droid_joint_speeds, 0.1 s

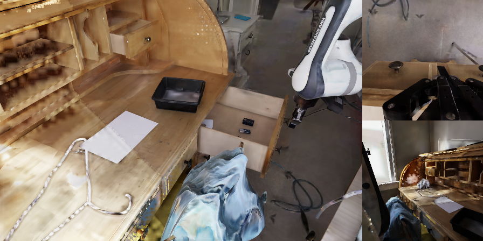R joints -31 29 4 -152 10 190 -54, 364 -205 -56, 12 -8 -99, -30 95 -11, 0. Camera 148 613 525, 55 -58 -60, -73 -69 0

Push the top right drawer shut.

[-0.04, 0.00, 0.05, 0.00, -0.01, 0.02, 0.01, 1.00]
